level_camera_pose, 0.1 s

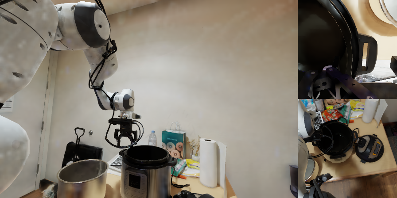R -134 241 743, 0 100 0, -95 0 31, 83. Camera 487, 0 -8 100, 100 -4 0
R466560436500600500405500531083

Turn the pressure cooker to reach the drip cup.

R466565436500600500405500532084
